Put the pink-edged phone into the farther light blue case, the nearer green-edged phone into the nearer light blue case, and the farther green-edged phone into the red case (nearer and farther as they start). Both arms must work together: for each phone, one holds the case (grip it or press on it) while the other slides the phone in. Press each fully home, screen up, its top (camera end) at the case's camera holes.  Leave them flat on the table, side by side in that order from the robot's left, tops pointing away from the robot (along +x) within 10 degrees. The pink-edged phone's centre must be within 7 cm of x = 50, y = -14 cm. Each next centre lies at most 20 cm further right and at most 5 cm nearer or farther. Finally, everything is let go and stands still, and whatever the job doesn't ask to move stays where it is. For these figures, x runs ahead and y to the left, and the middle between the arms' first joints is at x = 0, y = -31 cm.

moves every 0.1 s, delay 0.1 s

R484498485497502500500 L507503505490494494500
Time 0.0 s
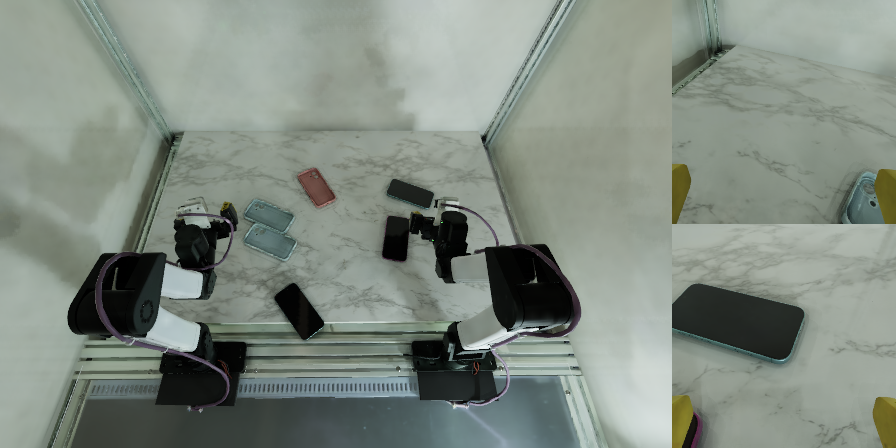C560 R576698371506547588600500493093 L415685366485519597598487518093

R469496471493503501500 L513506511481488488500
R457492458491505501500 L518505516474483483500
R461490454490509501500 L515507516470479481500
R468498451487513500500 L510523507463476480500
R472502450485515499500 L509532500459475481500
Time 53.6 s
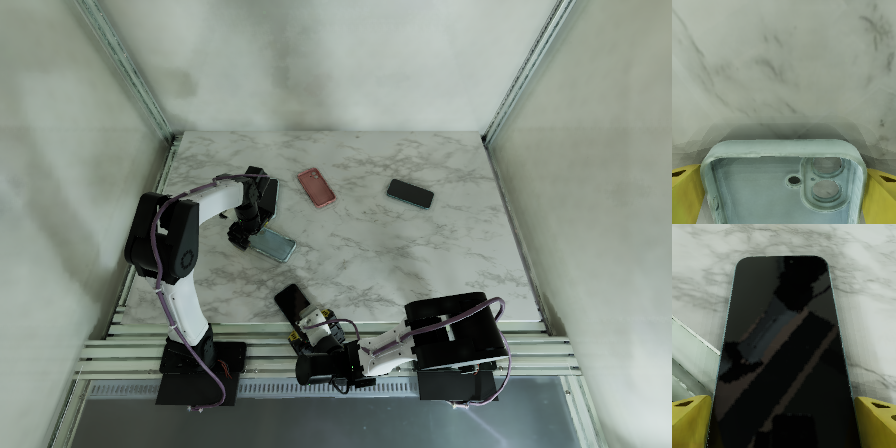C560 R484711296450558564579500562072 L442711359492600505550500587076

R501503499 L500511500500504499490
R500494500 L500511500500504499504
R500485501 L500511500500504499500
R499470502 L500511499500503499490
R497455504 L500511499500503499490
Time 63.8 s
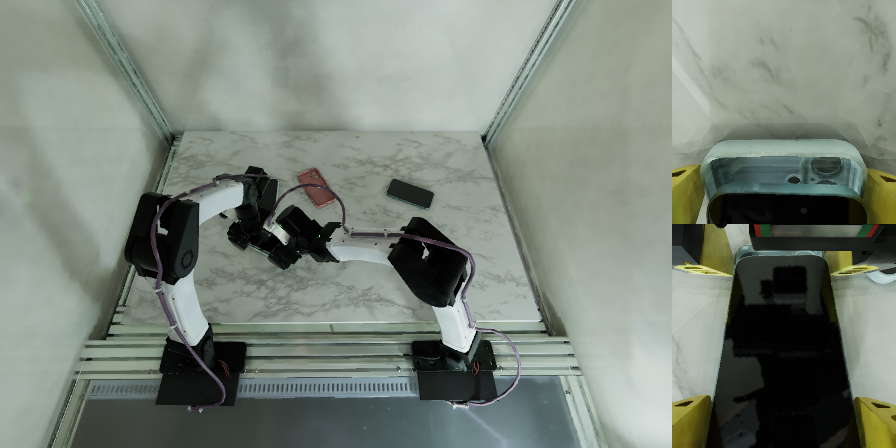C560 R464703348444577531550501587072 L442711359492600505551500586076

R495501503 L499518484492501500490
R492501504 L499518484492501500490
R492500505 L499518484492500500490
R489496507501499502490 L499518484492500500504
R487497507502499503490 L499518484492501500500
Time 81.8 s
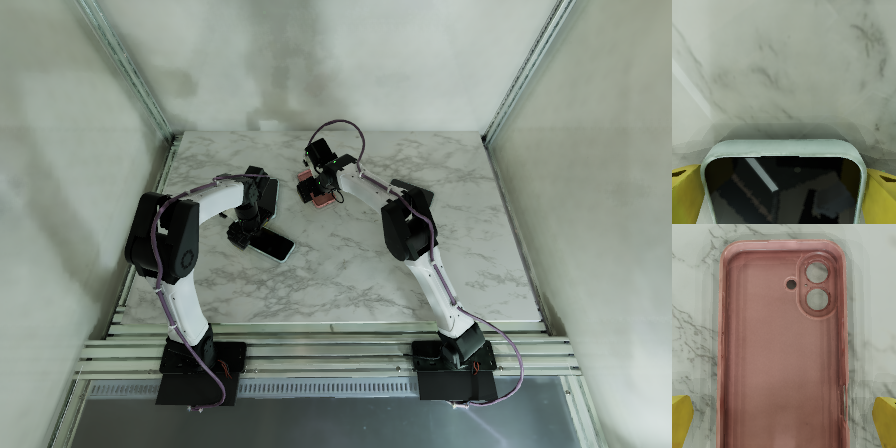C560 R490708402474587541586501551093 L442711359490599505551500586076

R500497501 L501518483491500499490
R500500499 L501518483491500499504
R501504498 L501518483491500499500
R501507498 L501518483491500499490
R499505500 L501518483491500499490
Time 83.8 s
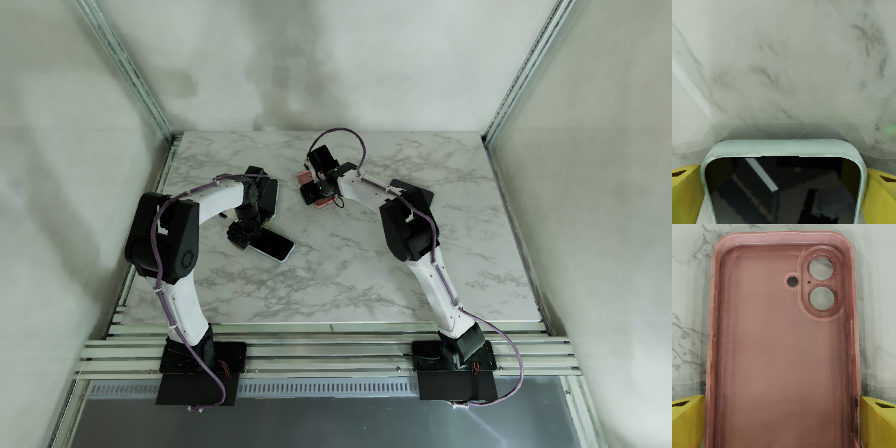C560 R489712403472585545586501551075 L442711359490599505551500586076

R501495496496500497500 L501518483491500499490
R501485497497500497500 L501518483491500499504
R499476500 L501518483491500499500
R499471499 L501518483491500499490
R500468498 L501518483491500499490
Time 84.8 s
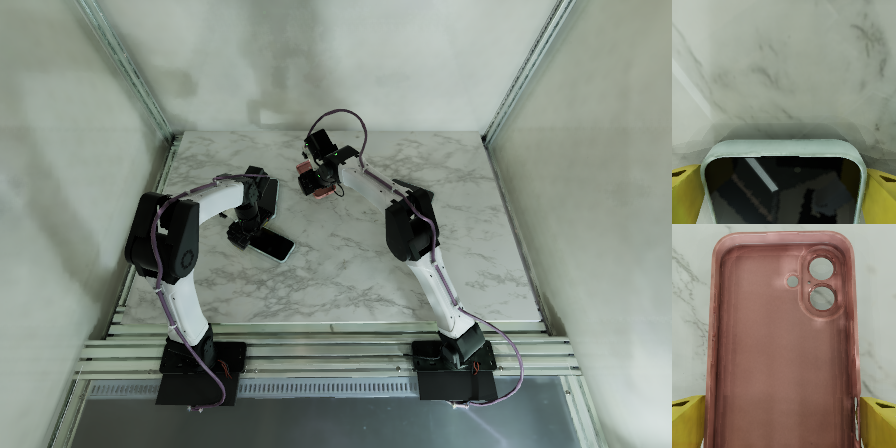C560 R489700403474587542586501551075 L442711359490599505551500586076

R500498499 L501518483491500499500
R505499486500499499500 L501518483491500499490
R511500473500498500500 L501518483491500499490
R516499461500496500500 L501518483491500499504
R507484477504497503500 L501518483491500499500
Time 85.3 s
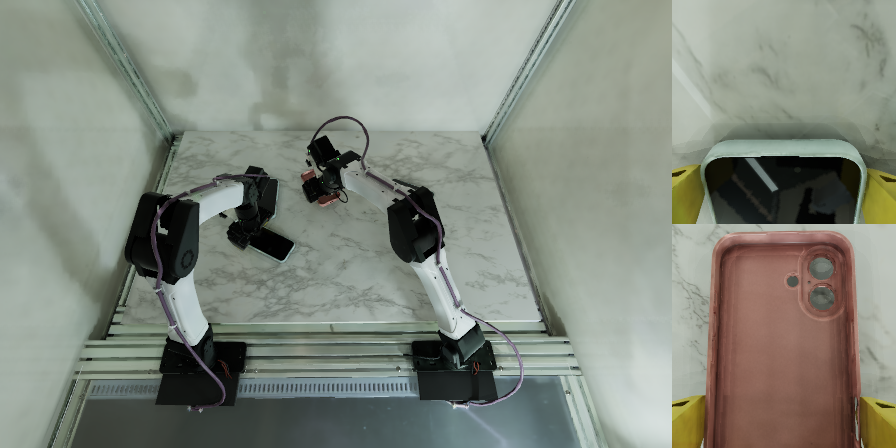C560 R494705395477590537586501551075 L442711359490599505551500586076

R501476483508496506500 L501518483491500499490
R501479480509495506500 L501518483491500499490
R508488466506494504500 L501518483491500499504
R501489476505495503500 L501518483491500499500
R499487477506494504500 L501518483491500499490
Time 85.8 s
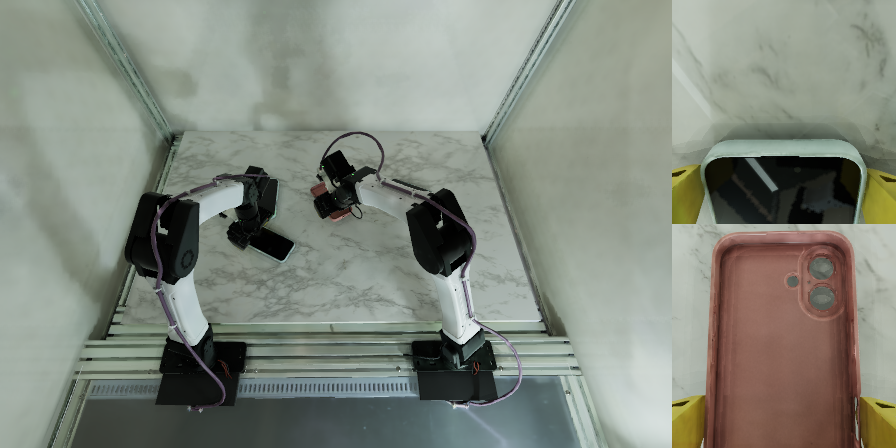C560 R501703384476590537585501553075 L442711359490599505551500586076

R500488475506494504500 L501518483491500499490
R508492463504493503500 L501518483491500499504
R502490474504494503500 L501518483491500499500
R501489476505494504500 L501518483491500499490
R502491475505495504500 L501518483491500499490
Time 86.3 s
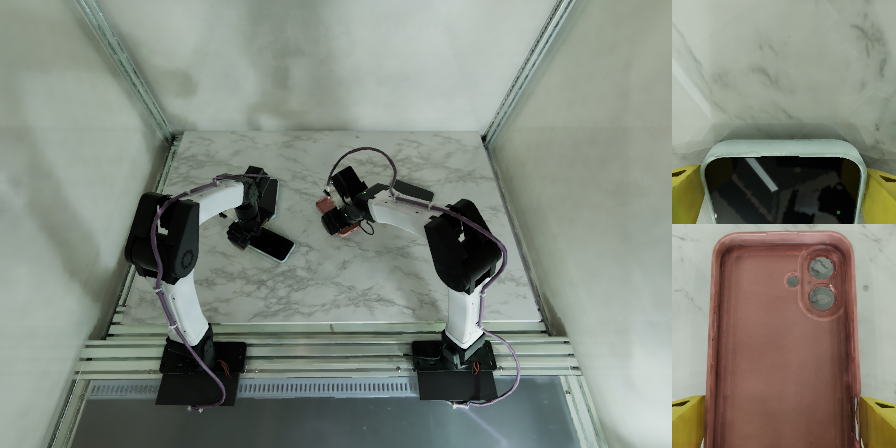C560 R507702371473589536581501558075 L442711359490599505551500586076

R507495468504494503500 L501518483491500499504
R503493474504495503500 L501518483491500499500
R499495481504495503500 L501518483491500499490
R498499485504496503500 L501518483491500499490
R499502486503496502500 L501518483491500499504
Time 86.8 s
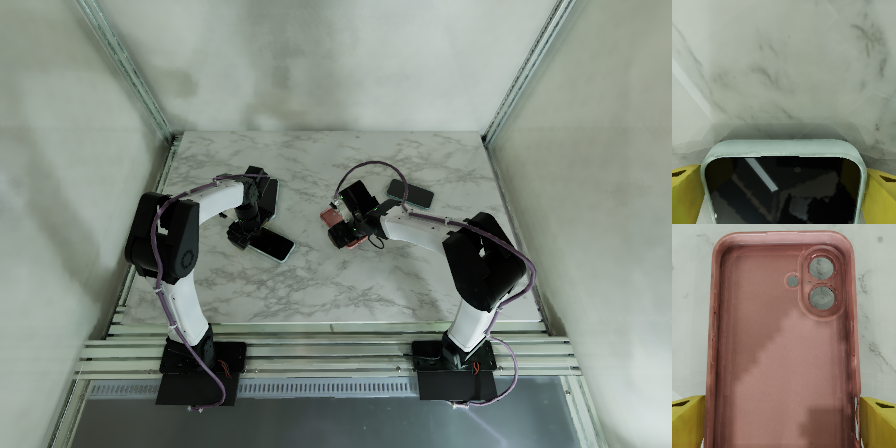C560 R511702360471589536579501561075 L442711359490599505551500586076

R498502488503497502500 L501518483491500499500
R495500494503497503500 L501518483491500499490
R494500497504497503500 L501518483491500499490
R493502499503498503500 L501518483491500499504
R493503499503498502500 L501518483491500499500
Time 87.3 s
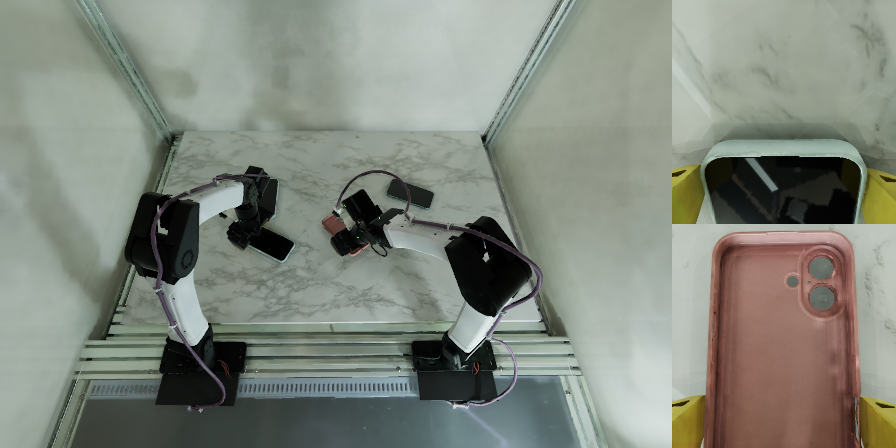C560 R512705357470588536578501562075 L442711359490599505551500586076

R493505500503498502500 L501518483491500499490
R494505499502498502500 L501518483491500499490
R495505498 L501518483491500499504
R495504498 L501518483491500499500
R495504498 L501518483491500499490
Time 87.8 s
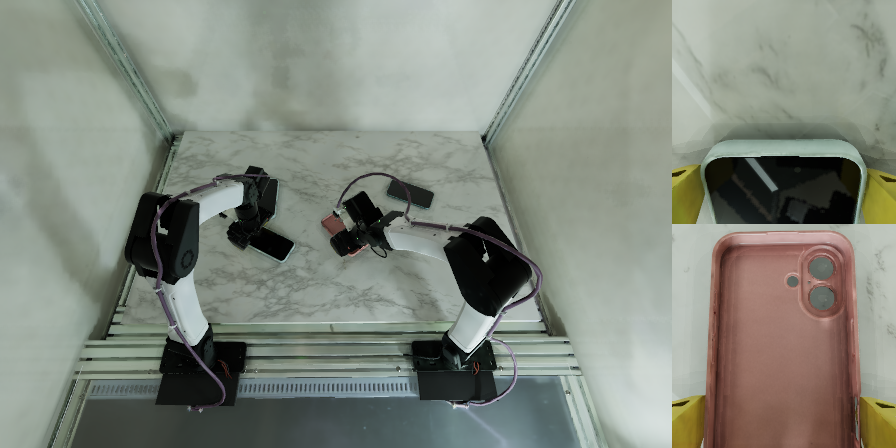C560 R512706357469587537578501563075 L442711359490599505551500586076

R496505497 L501518483491500499490
R497505497 L501518483491500499504
R498504498 L501518483491500499500
R498503499 L501518483491500499490
R499503500 L501518483491500499490
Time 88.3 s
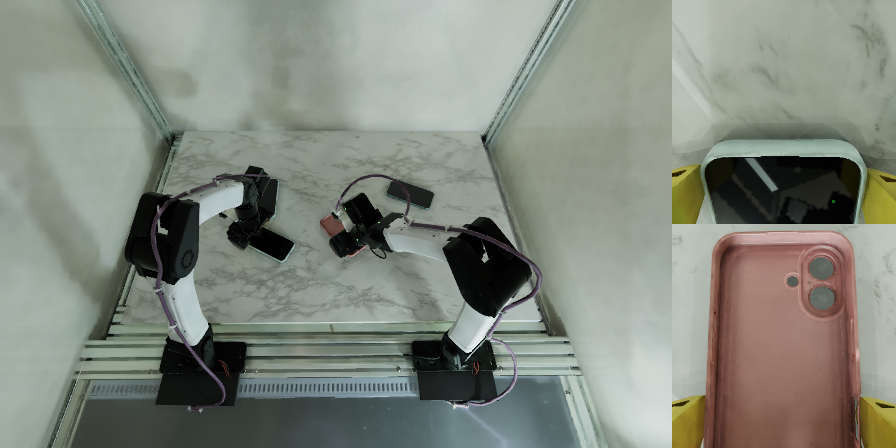C560 R511706357467587538577501564075 L442711359490599505551500586076

R500503499 L501518483491500499504
R501503499 L501518483491500499500
R501502499 L501518483491500499490
R501502499 L501518483491500499490
L501518483491500499504
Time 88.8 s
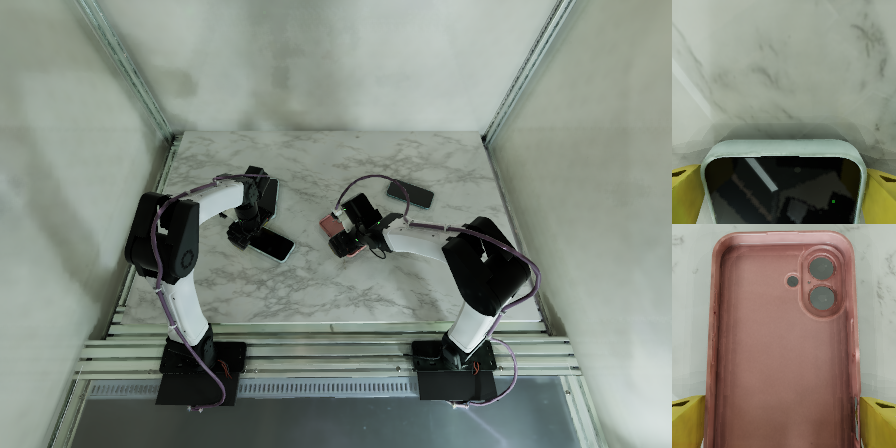C560 R511706357467587538577501564075 L442711359490599505551500586076

L501518483491500499500
L501518483491500499490
L501518483491500499490
R501505500 L501514487494500499490
R501510499 L501509492496500499490
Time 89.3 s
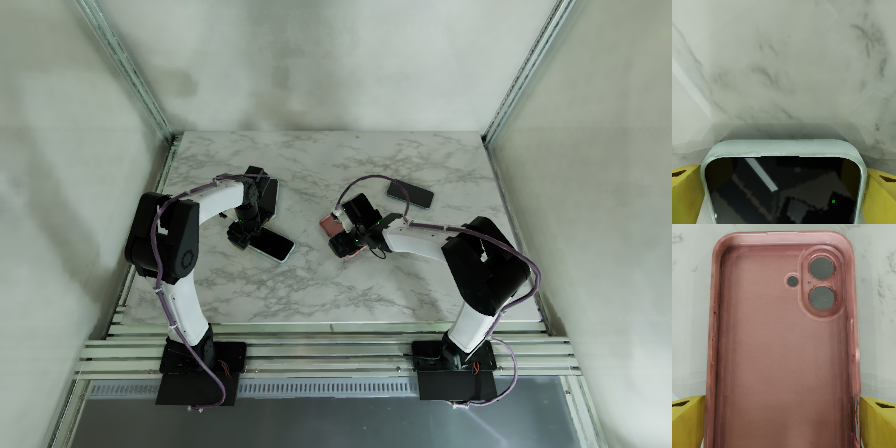C560 R511707357467587538577501564075 L442711359490599505551500586076

R501512500 L500503495497500500490
R500510501 L500496499499500500490
R498506503 L500493498
R497504504 L500491498
R498504503 L500482499
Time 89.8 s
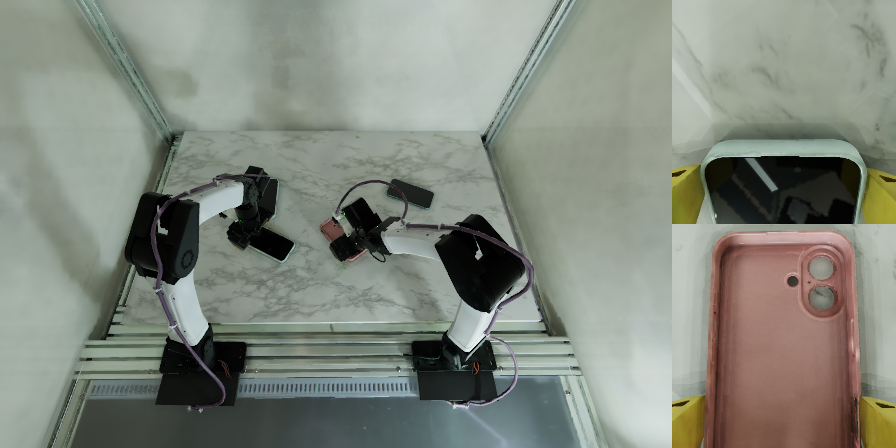C560 R511711356468587537577501564075 L442711359490599505551500586075

R499503501 L501474501
R501503500500500499517 L502464504
R501503500500500499517 L502457507504500499490
R501500500500500499513 L502461505504500498490
R501496500 L502466503505500498490
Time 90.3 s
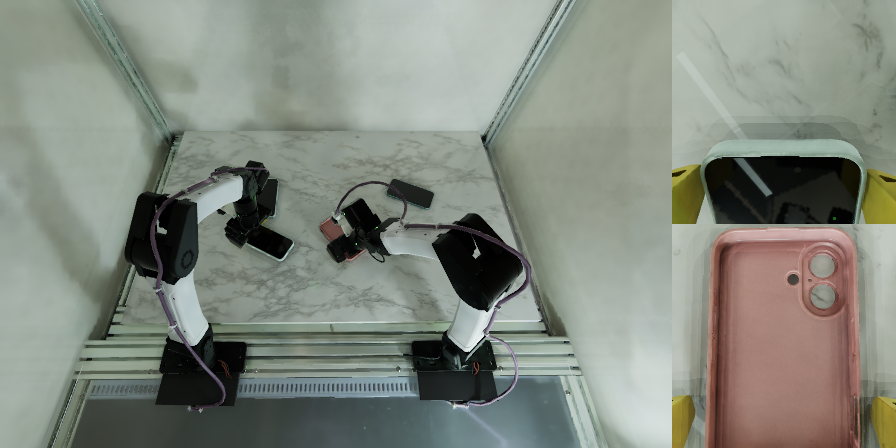C560 R511712356467587537577501564092 L442706358489599501551505586075

R501484500 L502471504505500498490
R501472500 L502474506506500498490
R504459502 L503475509507500498490
R507447506501499501500 L503476509507500498490
R521448517504496505500 L516476527510511498490
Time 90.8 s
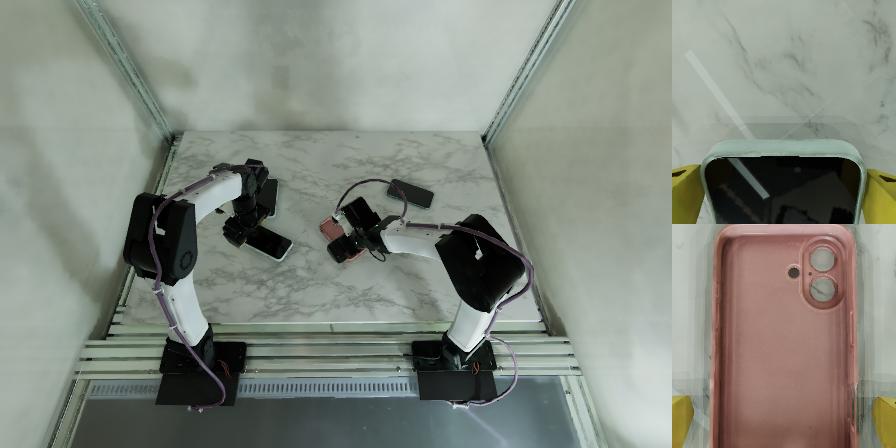C560 R511709356469588536576501564093 L441704357488599498551508586075

R536458524506493507500 L529477545512523498490
R552473530506490507500 L539481560513533499490
R556482529506486508500 L541494561509538501490
R553486527507482509500 L538505558506540503490
R549484528509480511500 L537505557507541504490
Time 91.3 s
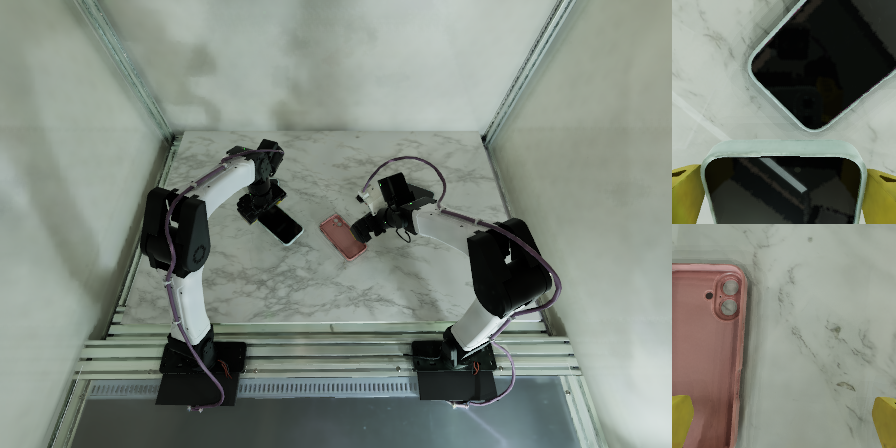C560 R529699368460583538573504568093 L453697374492599513574497568075

R546484529510479511500 L537500558508542503490
R545485532510478512500 L538498559509542503490
R545484533510478512500 L538499558508541503490
R545484531510478512500 L537502554507540503490
R545485527509479512500 L529510538502533503490
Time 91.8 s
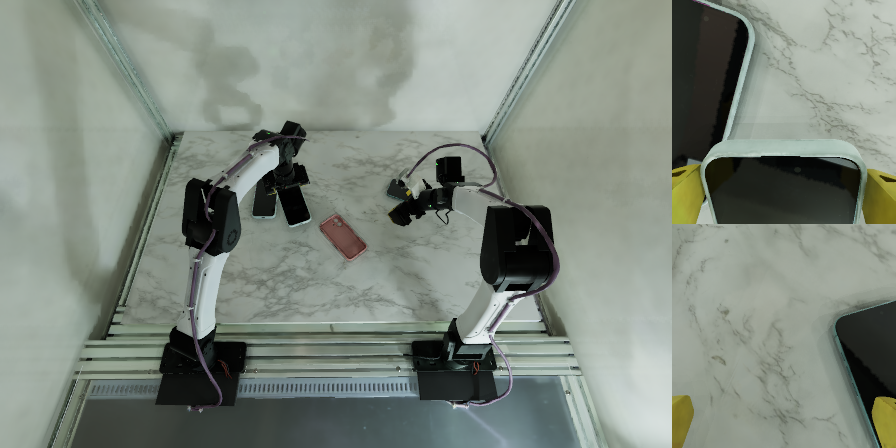C560 R553698382445574539561504580093 L468698396498597525597496526075

R545486524507479513500 L522516524497526503490
R538490517505481512500 L512514509495517502490
R531494510504483512500 L507510501496511500490
R514502497500487510500 L504505493496507499490
R503507491498491509500 L505501497498504498490
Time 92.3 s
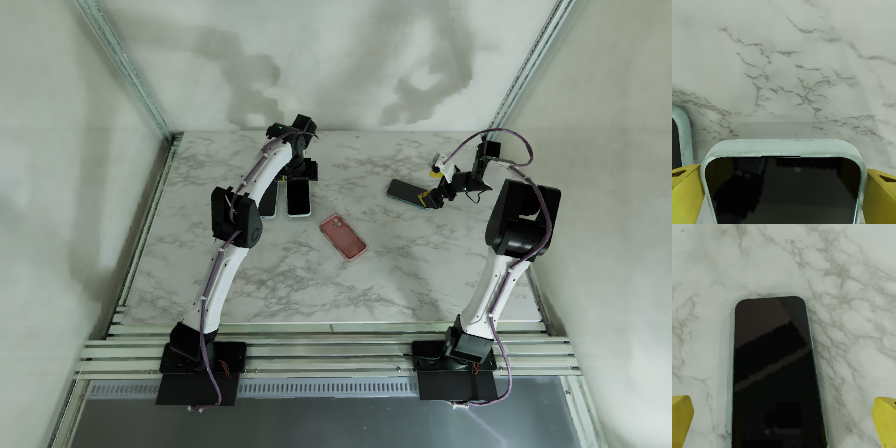C560 R573697397432564536544497590093 L473702405498597525600501502075

R496503488497494507500 L506498501500503497490
R496497491497497506500 L507497503501503496490
R497493493498498506500 L507497505502503496490
R498492494497499506500 L506497505502502497490
R498493494497500506500 L504497505502501498490
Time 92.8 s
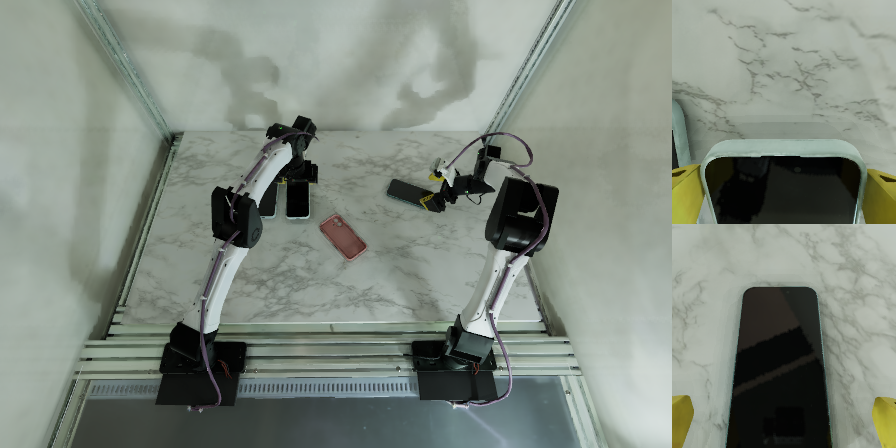C560 R573700396429563531538497592093 L473703404500598522600501499075

R498493494496500506500 L503497505
R499494495496500505500 L502500503
R501495497497501503500 L500504501
R501498497 L499507499
R500501498 L499507499
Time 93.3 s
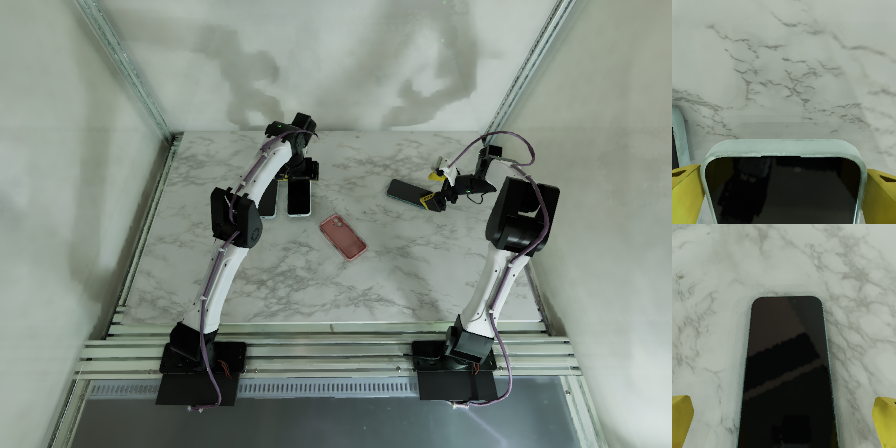C560 R573698395426560530538501592093 L474701405502597524600499499075

R500501499 L499506499
L499506499
L499505500
L500504501
L500502501
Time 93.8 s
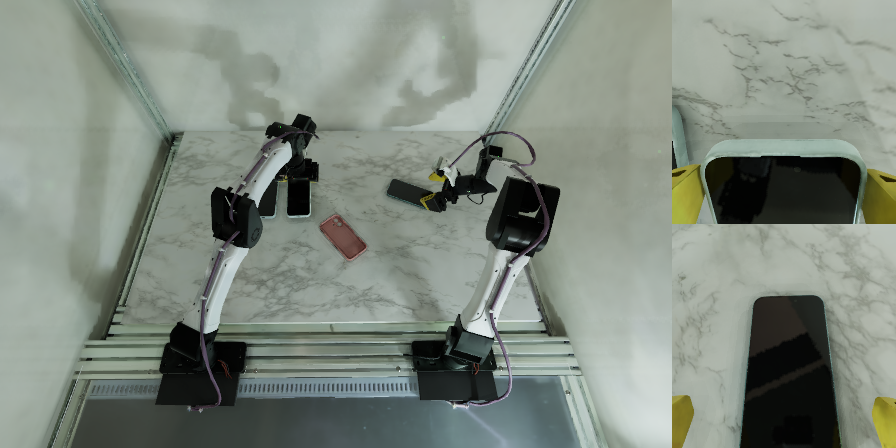C560 R573698394426560530538502592093 L474702404501597523600499499075

hold
L500496502
L500495502
L500495502
L500496501
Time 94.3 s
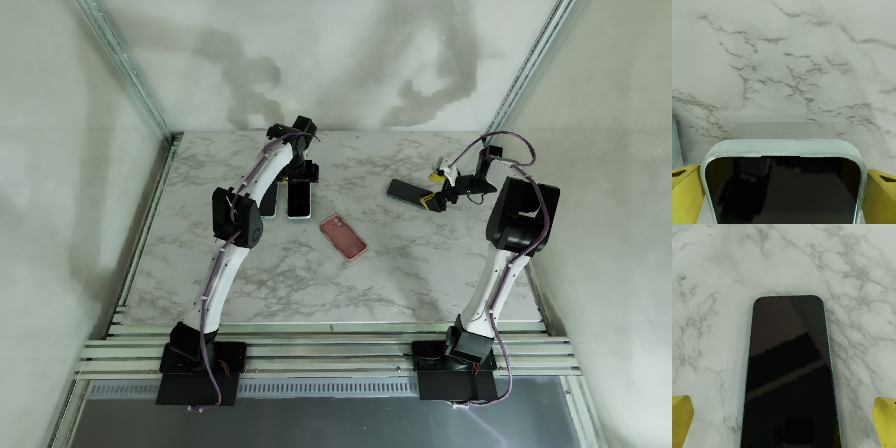C560 R573698394426560530539502592093 L474703404501598522600499499075

L500496501
L500496501
L500496501
L500496501
L500496500
L500496501
L500496500
R501504502 L500502501
R502508504 L500508501
R502513504 L500513500
R502518504 L500511500
R502522503 L501501503503500499490
R502524502 L501502503503500499490
R501518502 L501505503
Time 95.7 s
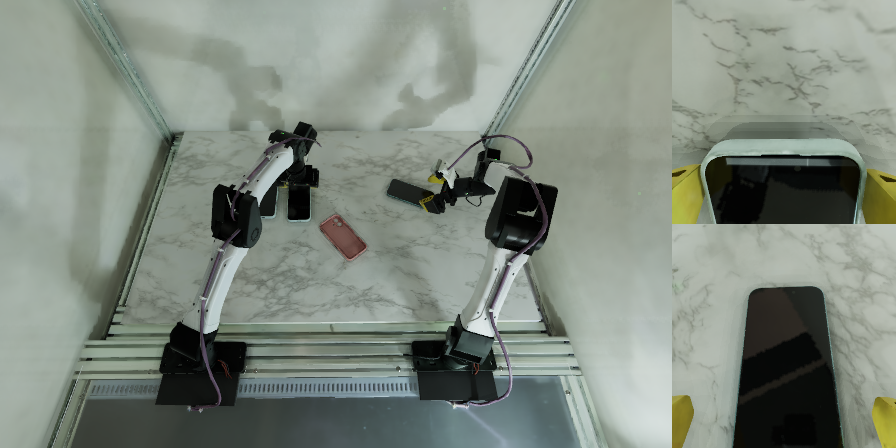C560 R573702395426560530539502592093 L474709404500598521600500498075

R501512502 L501508503
R502506502 L501507503
R501505502 L501506502
R501505501 L501505502501500499518
R501505501 L501504502501500499518
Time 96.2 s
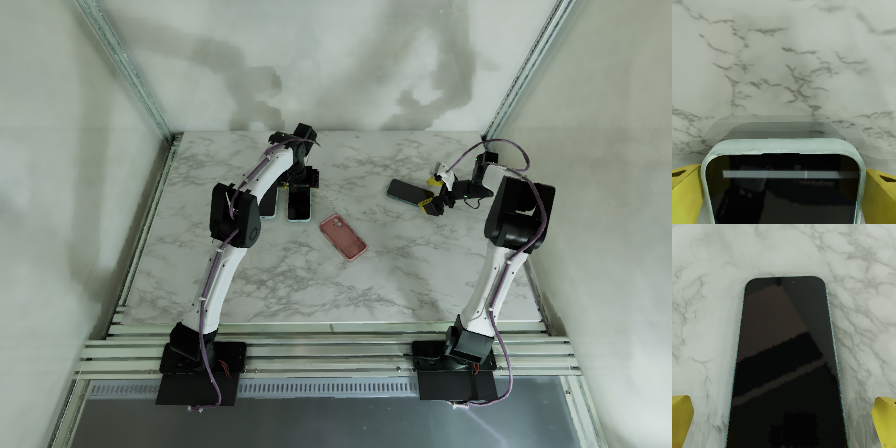C560 R573705395426560530539502592093 L474710404501598522600499498077

R501505501 L501503502501500500513
R501504500 L499503500
R501502500 L499503499
L499502498
L499496499
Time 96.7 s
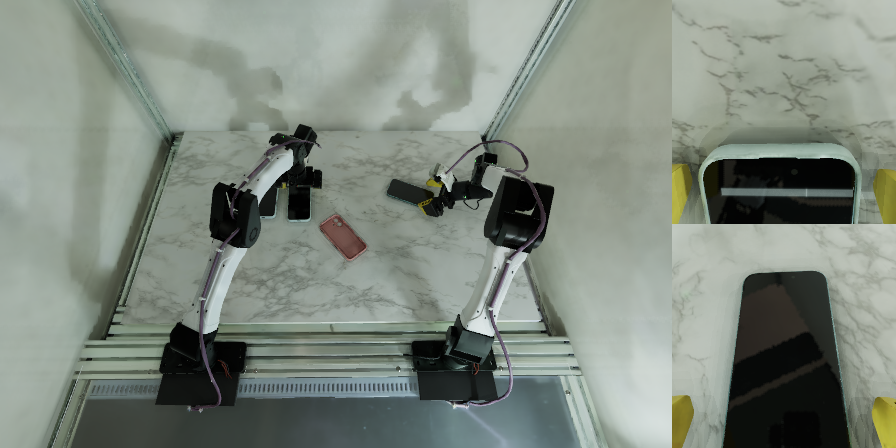C560 R573706395426560529539503592093 L474711405501597523600499498092

L499493499500500500500
L499479499502500499500
L499466499503499499500
L504454493503497498500
L508446487502494498500
L521452470499484498500
L530463454495476498500
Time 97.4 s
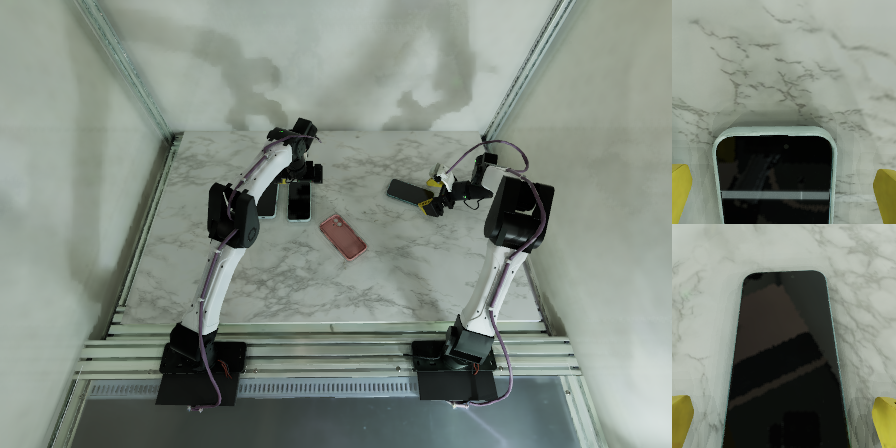C560 R573706395426560530539503592093 L476702404503596527600496501092

L536476437490468499500
L535486431487462499500
L530491430486458500500
L525490433487456501500
L517492447490462502500
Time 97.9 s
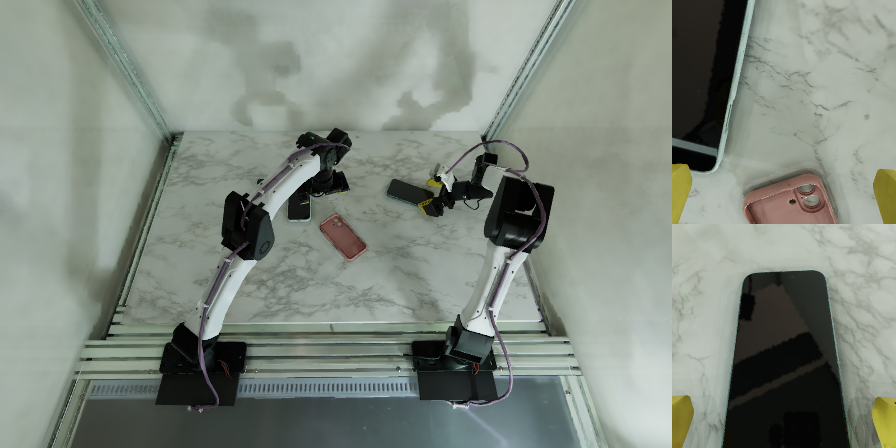C560 R573706395426560530539503592093 L495696383500599517594494534092

L511498457491469502500
L500509472492478503500
L493516482493486503500
L489520487494491503500
L493517493497495501500
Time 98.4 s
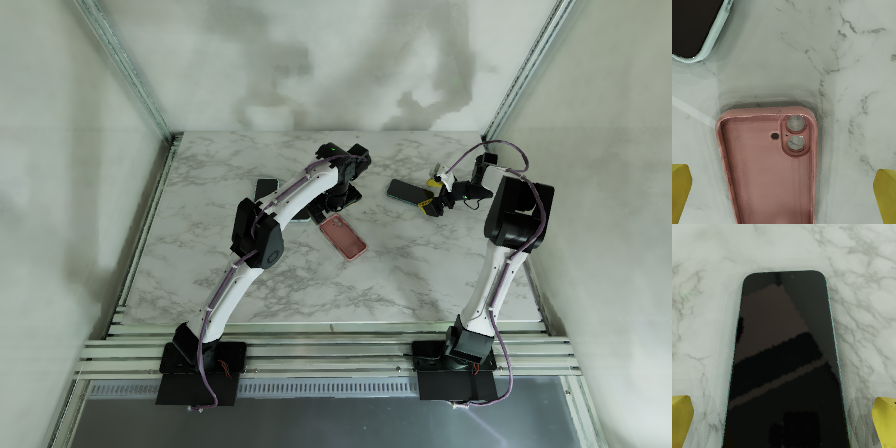C560 R573706395426560530539503592093 L502699370495599509581499558092

L498509500500496499500
L501505504502497497500
L501500503502497498500
L499498501
L499494501
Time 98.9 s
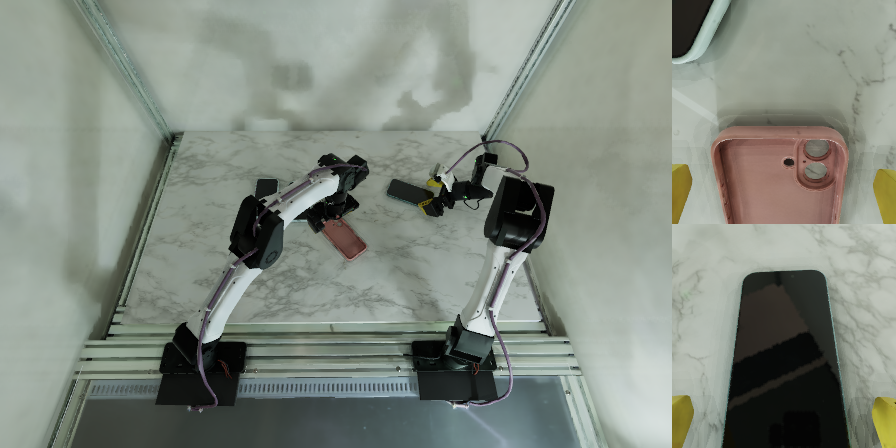C560 R573706395426560530539503592093 L501706369494600507580501560092

L497493500
L496493499
L496494498
L496494498
L496495498
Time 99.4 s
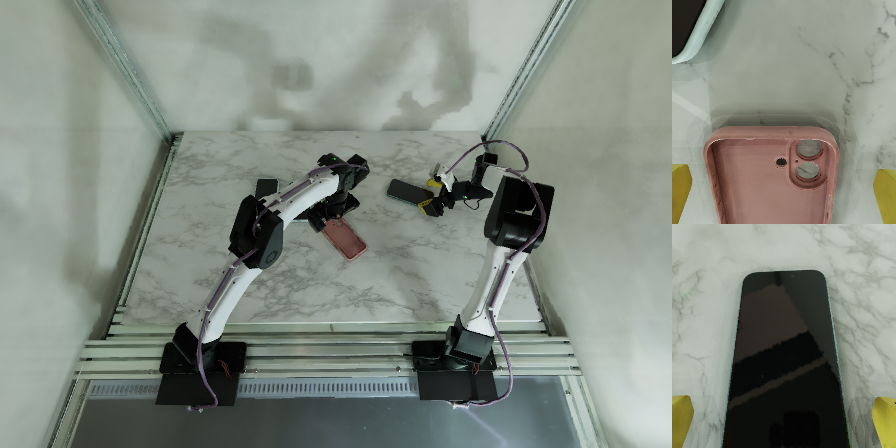C560 R573706395426560530539503592093 L501706370495600509579499561092

L496497498
L496500497
L496500497
L496500497
L496500498
L497500499
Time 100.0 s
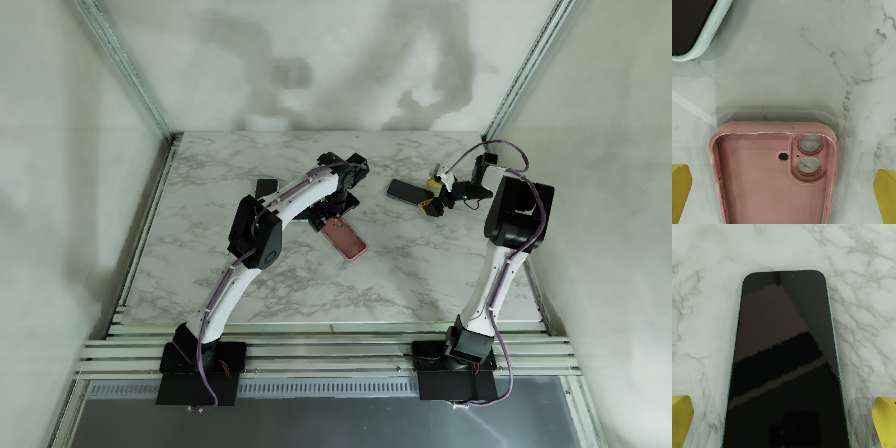C560 R573706395426560530539503592093 L501705370495600508579499562092

hold
hold
hold
hold
R501504500500499500500 L501504499
R501507500 L500507497
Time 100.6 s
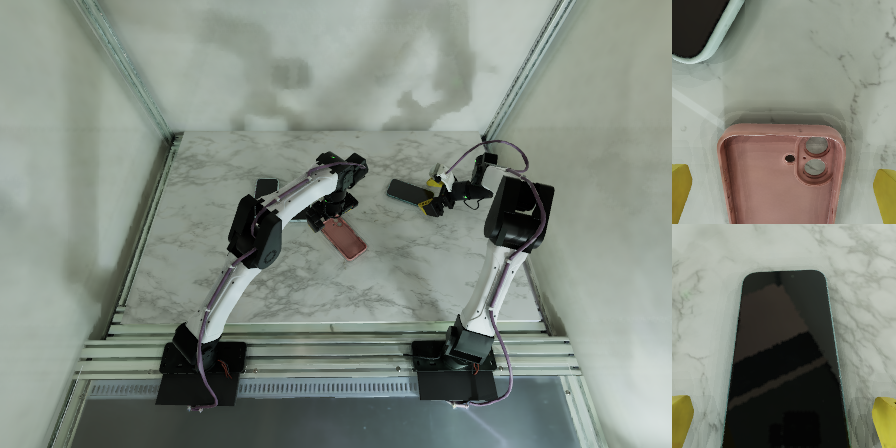C560 R573706395426560530539502592093 L500705369494600507578500562092

R501511500 L500510497
R500516498 L502511499
R500519498 L507510504503500496500
R501519498 L508510506504500496500
R501519498 L509512508504500496500
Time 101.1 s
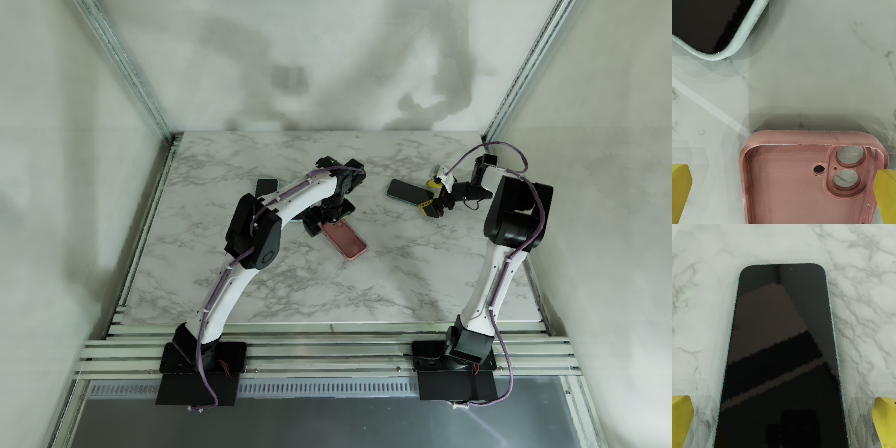C560 R574708395426560529538502592093 L498708366491600504578504562092

R501519498 L509515508504500497500
R500516497499499501493 L509518507503500497500
R499514496499499501493 L508519507503500497500
R499511496499500501495 L508518506503500497500
R498508496498500502471 L508517506503500498500
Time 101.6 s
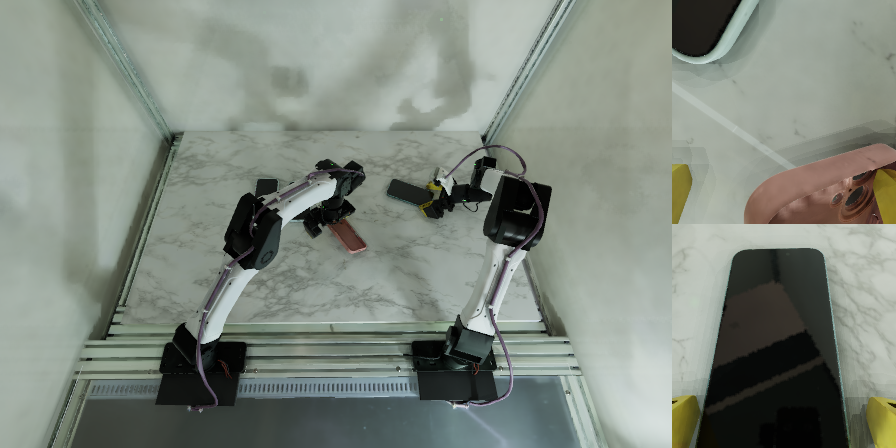C560 R575711396426560530538500593086 L498710367492600505578503562092

R498507496498500502471 L508517506502500498500
R498506495498500502485 L508517506502500498500
R498506495498500502486 L507517505
R498505495498500502486 L507516505502500498476
R498504495498500502486 L506514505502500498476
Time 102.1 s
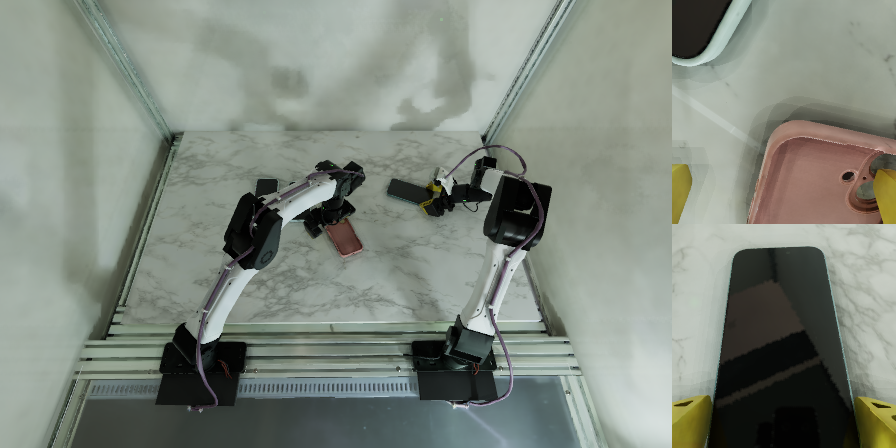C560 R575711396426560530538500593072 L498711367493600506578501562087

R497504495 L505513503501500499487
R498504495 L503512501
R498504495 L503511501
R498504495 L503510501
R498504495 L503510501
R498504495 L503510501
R498504495 L503510501
R498504495 L503510501
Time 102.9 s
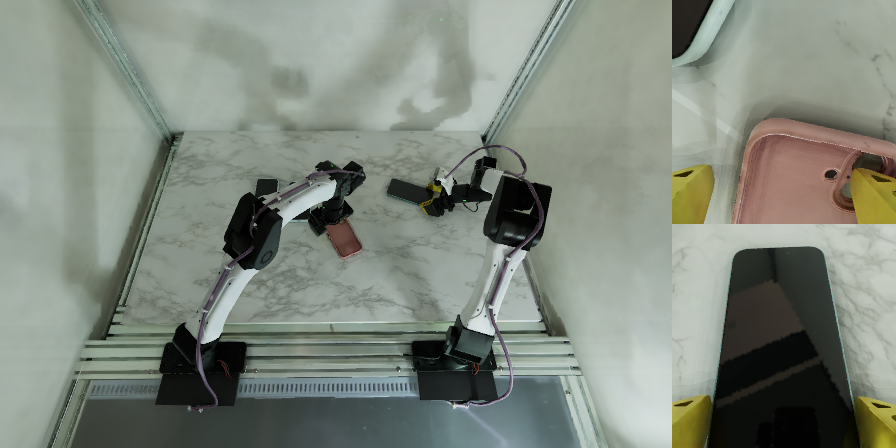C560 R575711396426560530538500593072 L499711368495600507578500562069

R497504496 L503510501
R497504497 L503510501
R498504498 L503510501
R498504498 L502510501
R498504498 L500510500
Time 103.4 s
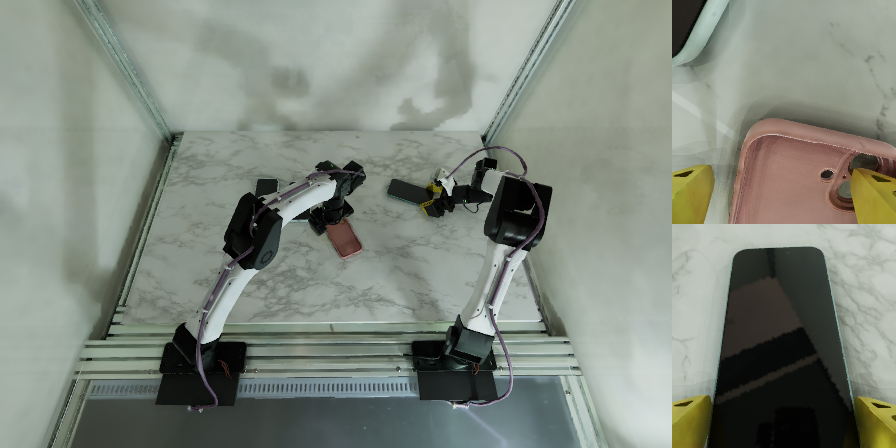C560 R575711395425559530538501593072 L500711368496600508578499562069

R498504498 L500509500
R499504498 L500509500
R500503499 L499509499
R500504499 L499508499
R500503499 L499495499
R500503499 L499482499
R501503499 L501472501
R501503499 L499461499
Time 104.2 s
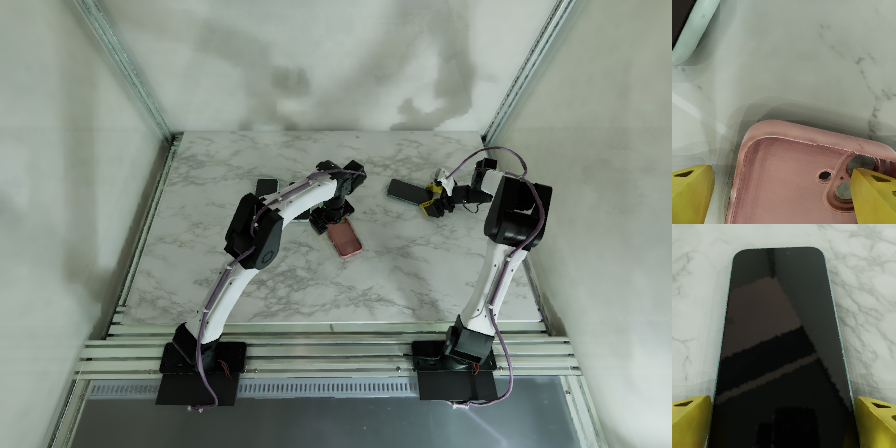C560 R575711395425558530538501593072 L501710369496600509578498562068

R501503499 L496463495
R500503499 L493472492497500503500
R501503499 L493486494496508504515
R501503499 L497492499496516504515
R501503499 L497494500497515503508
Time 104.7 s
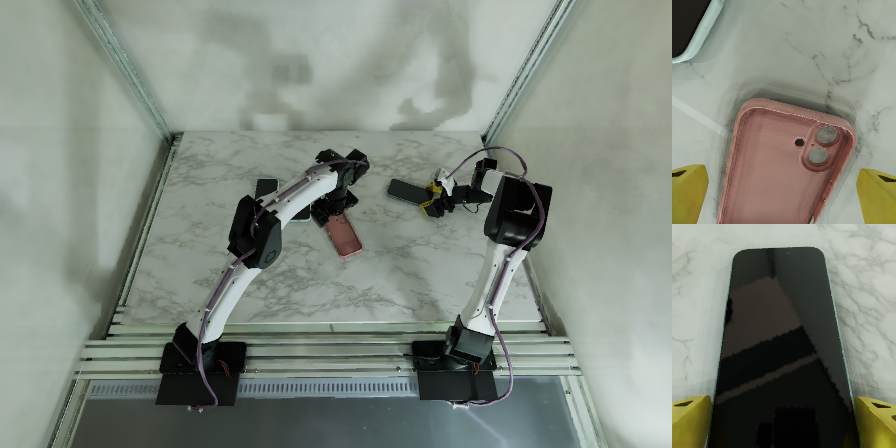C560 R575711395425558530538501593072 L502703372497599510579496561079

R500503499 L498495499497516503510
R501503499 L497494498497515503510
R501503499 L498493500498515502506
R501503499 L497495498498511502500
R501503499 L495496496498508502500
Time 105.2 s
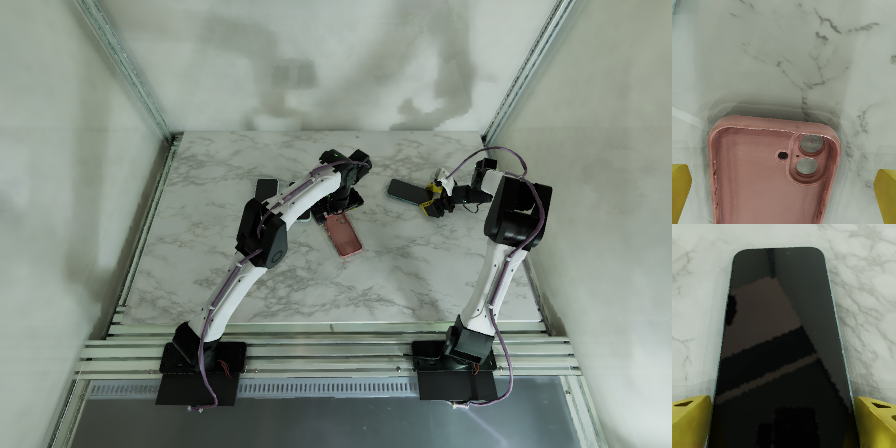C560 R575711395425558530538501593072 L504706374497599510588498548092

R501503499 L495498496498505501500
R501503499 L495500496498504501500
R500503499 L496499498499504500500
R500503499 L498493501501503499500
R501503499 L500489502501503498500
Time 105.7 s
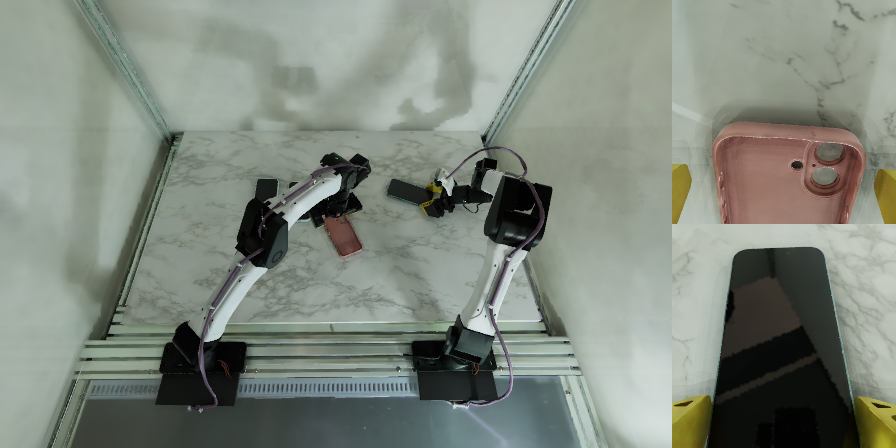C560 R575711395425558530538501593072 L503709372495600507590502544093

R501503499 L500486503502502498500
R501503499 L500485503502502498500
R501503499 L500485503502502498500
R501503499 L500485503502502498500
R501503499 L500485503
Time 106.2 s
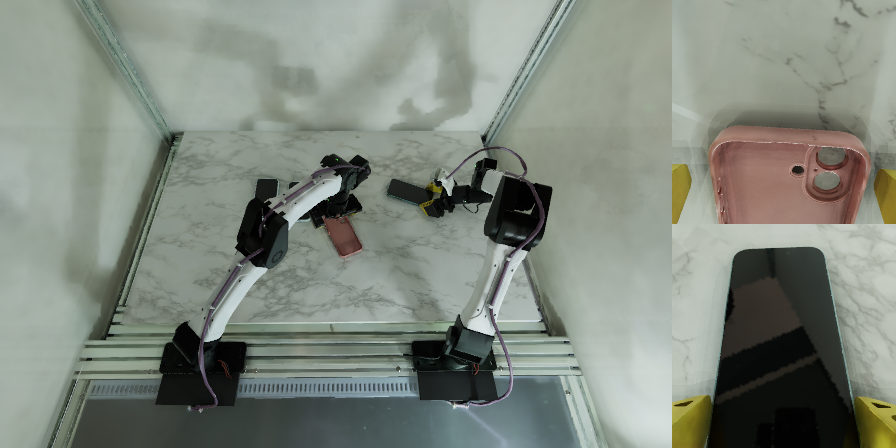C560 R575711395425558530538501593072 L503710372495600507590502543093

R501503499 L500486503
R501503499 L500486502
R500503499 L501487501
R500503499 L501490500
R501503499 L500497499
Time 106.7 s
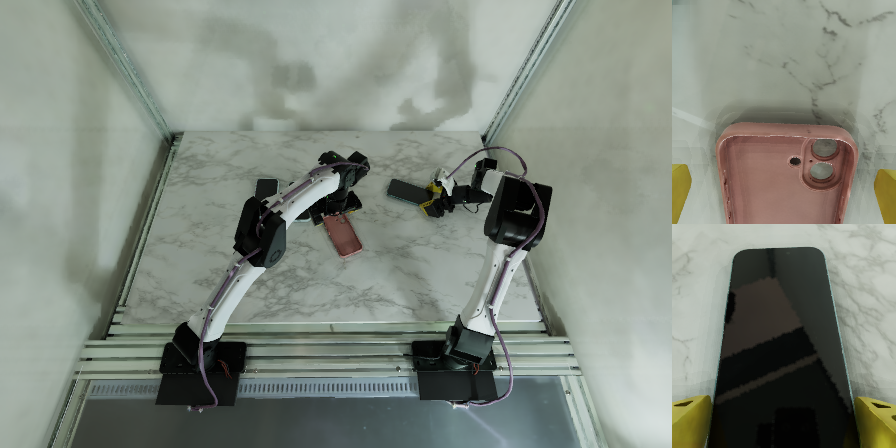C560 R575711395425558530538501593072 L503706373497600509591499542093

R501503499 L499503498
R501503499 L499505498
R501503499 L499505498
R501503499 L499505498
R501503499 L499505498
R501503499 L499505498
R500503499 L500504499
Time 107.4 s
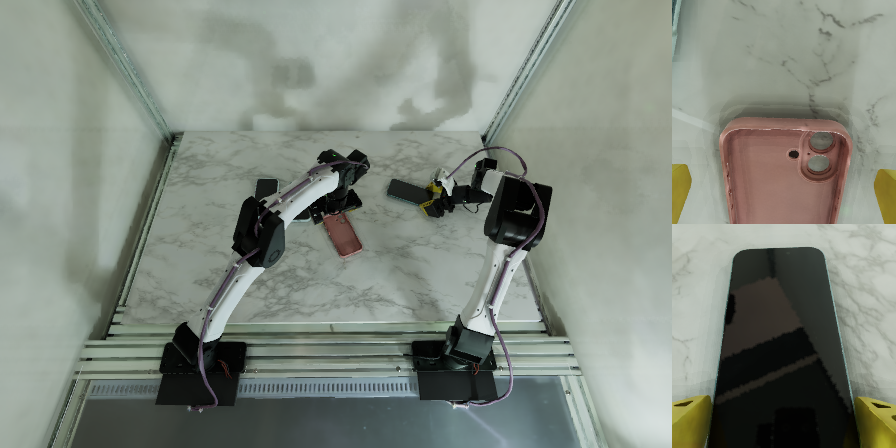C560 R575711395425558530538501593072 L503705373497600509591499542093

R500503499 L500503499
R501503499 L500502500
R501503499 L500502500
R501503499 L501502500
R501503499 L500502500
R500494499 L502505502499501501500
R498485500 L504508505499502501500
R498471500 L504510505
